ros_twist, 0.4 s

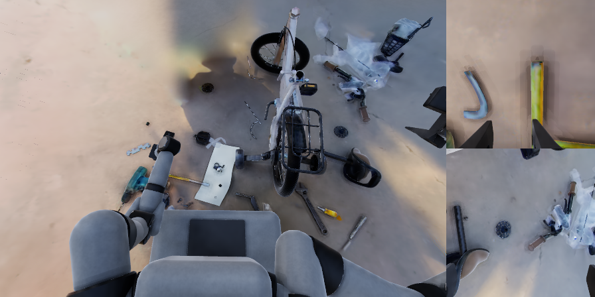R 380 -531 532, 69 11 -71, 67 -44 59, 89. L 448 265 74, 14 18 -97, -22 -95 -21, 26. Camera 89 -34 933, 43 1 -90, 0 -100 -1

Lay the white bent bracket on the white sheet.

right_twist: {linear: {x: 0.000, y: 0.000, z: 0.000}, angular: {x: 0.00, y: 0.00, z: 0.00}}
right_gripper: {position: 0.089}
left_twist: {linear: {x: 0.027, y: 0.059, z: -0.002}, angular: {x: -0.16, y: -0.18, z: 0.65}}
left_gripper: {position: 0.027}
